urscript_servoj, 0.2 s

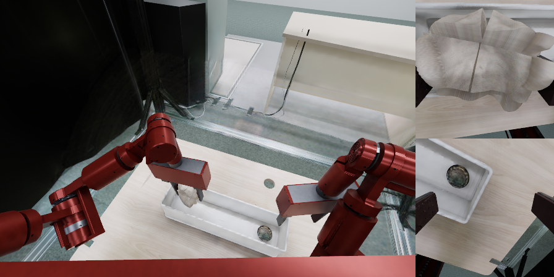R joints 124 -113 -87 -121 -43 148 -32, 300 -249 170, 0 0 -100, 7 -100 0, 93. L joints -126 -105 152 -90 -33 110 -56, 397 56 132, -5 -15 -99, -34 -93 16, 73. Torso joints 590. Base. Camera 111 3 727, 66 -1 -75, -1 -100 0
servoj([2.1630, -1.9734, -1.5134, -2.1047, -0.7454, 2.5895, -0.5552]) # right
rq_move(2) # right
servoj([-2.1919, -1.8374, 2.6474, -1.5769, -0.5821, 1.9277, -0.9765]) # left
rq_move(58) # left
set_torso([0.590])
set_base([0.000, 0.000, 0.0000])

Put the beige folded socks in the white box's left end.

rq_move(1) # right
servoj([-2.1739, -1.8280, 2.6582, -1.5596, -0.5666, 1.8961, -0.9629]) # left
rq_move(66) # left
set_base([0.000, 0.000, 0.0002])
